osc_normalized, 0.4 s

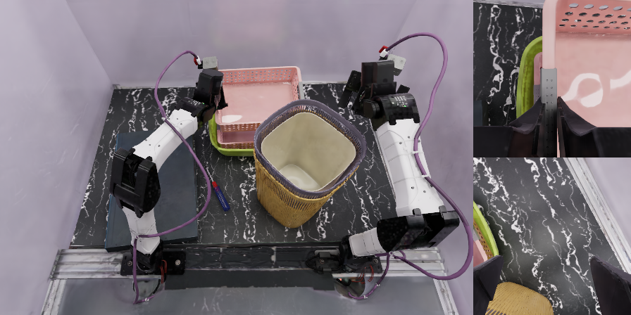R 363 -332 315, 72 -37 -59, -45 -89 0, 92. L 498 101 215, 87 -7 -49, 1 -99 14, 12. Camera -181 25 951, 51 1 -86, -1 -100 -2

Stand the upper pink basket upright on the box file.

[0.000, 0.000, 0.000, 0.000, 0.000, 0.000, -0.99, -0.173, 0.493, -0.051, -0.044, 0.125, 0.094, 1.00]
